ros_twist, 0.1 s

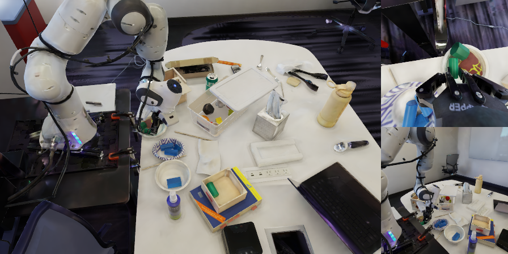R 287 102 28, -37 12 -92, 27 96 2, 29. Camera 353 -753 1087, 9 62 -78, 99 -14 0

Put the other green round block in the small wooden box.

twist: {linear: {x: 0.006, y: -0.001, z: 0.016}, angular: {x: 0.00, y: 0.00, z: 0.00}}
gripper: {position: 0.000}
